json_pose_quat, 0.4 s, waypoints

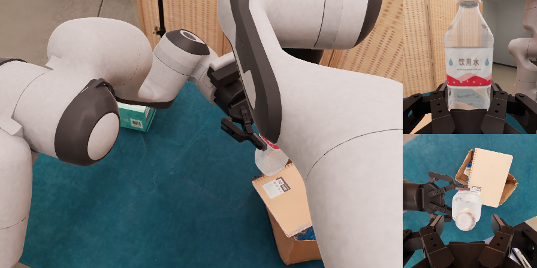R 522 -45 437, 0 1 -100, -43 -90 -1, 70. L 530 -34 306, -50 -87 0, -86 50 1, 53. Camera -1 -119 1001, 55 25 -80, 42 -91 0
{"right": {"position": [0.522, -0.045, 0.437], "rotation": [0.003, -0.975, 0.221, 0.001], "gripper": 0.070}, "left": {"position": [0.530, -0.034, 0.306], "rotation": [0.616, 0.355, -0.610, 0.351], "gripper": 0.053}}

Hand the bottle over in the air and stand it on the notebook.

{"right": {"gripper": 0.027}, "left": {"position": [0.529, -0.035, 0.306], "rotation": [0.615, 0.355, -0.610, 0.351], "gripper": 0.014}}
